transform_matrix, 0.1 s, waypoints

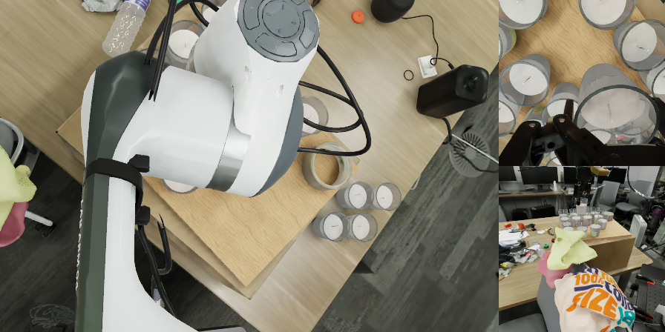R 629 -86 440, 9 3 -100, 0 100 3, 68. Camera 447 12 1114, 12 -25 -96, -1 -97 26
matrix: -0.996 -0.005 0.087 0.629 -0.002 0.999 0.033 -0.086 -0.087 0.033 -0.996 0.440; gripper: 0.068

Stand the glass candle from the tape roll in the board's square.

matrix: -0.993 0.025 0.112 0.640 0.024 1.000 -0.005 -0.079 -0.112 -0.003 -0.994 0.436; gripper: 0.027
